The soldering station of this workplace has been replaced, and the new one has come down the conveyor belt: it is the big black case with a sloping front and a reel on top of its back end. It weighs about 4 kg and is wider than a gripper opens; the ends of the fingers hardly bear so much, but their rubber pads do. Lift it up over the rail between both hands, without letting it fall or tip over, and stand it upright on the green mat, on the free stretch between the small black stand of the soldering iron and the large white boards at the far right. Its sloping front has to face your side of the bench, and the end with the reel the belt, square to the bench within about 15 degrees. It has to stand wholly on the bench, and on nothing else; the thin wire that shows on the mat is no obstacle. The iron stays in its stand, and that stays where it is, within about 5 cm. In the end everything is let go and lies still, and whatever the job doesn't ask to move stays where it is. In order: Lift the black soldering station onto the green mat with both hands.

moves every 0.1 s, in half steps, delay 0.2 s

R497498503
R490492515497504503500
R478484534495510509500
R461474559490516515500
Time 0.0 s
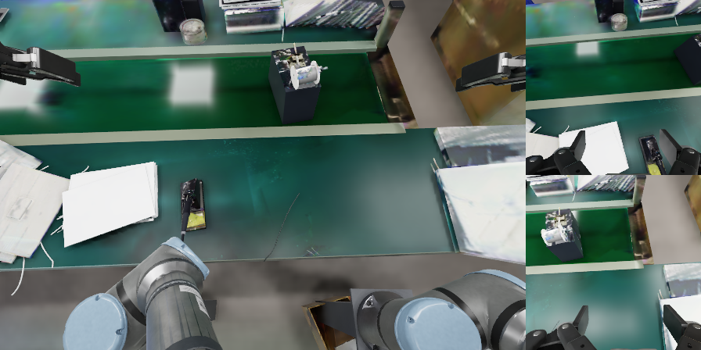C565 R592583324501587550600500498088 L412580327499585552600503497087

R443466586487524521500
R428462612482532527500
R411464640479538530500
R395470664474544533500
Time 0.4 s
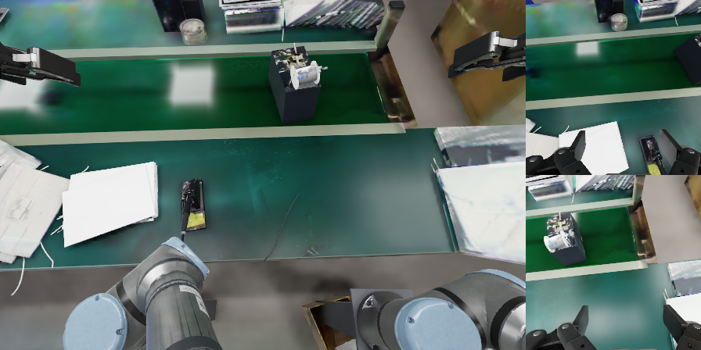C565 R587580332499589546599507490088 L412580327499585552600503497087

R380484687471550536500
R368500707467556537500
R358522721463562536500
R388526673471548527500
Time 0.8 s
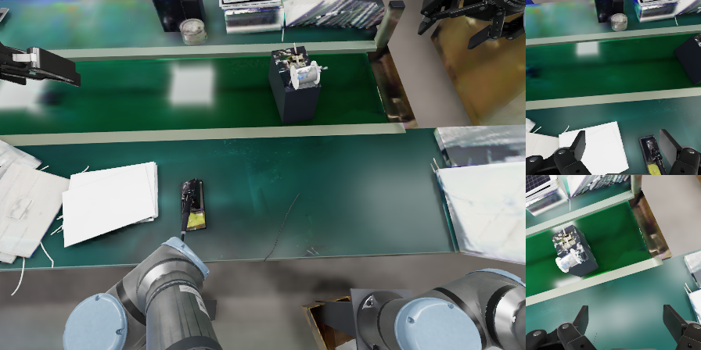C565 R575576352494593537594518471088 L412580327499585552600503497087

R384546677469552526500
R378568683466554526500
R367596700463560526500
R394582660470548522500
